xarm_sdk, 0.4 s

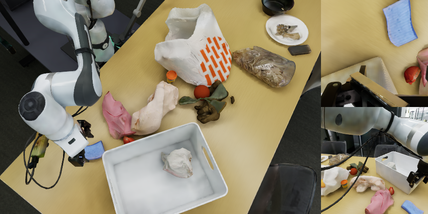R 496 -437 166, 11 8 -99, -63 78 0, 88. Camera 859 -461 1012, -30 34 -89, 75 66 0
arm.set_servo_cartesian([495.8, -437.0, 165.9, -179.8, 8.0, -141.1])
arm.set_gripper_position(845)

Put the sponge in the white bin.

arm.set_servo_cartesian([464.2, -445.9, 126.8, -179.8, 8.3, -132.8])
arm.set_gripper_position(846)
